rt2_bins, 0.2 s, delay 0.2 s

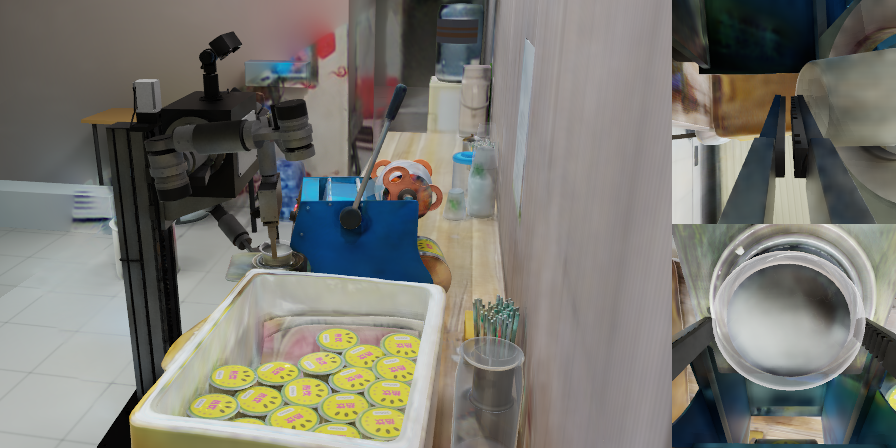R 198 -195 223, 6 0 -100, -12 99 -1, 89. L 195 -177 102, 45 -87 21, -10 18 98, 4. Camera 519 -1777 870, -10 93 -34, 99 10 0

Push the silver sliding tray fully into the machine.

0 121 124 163 129 122 126 21 109 131 131 130 130 127 255
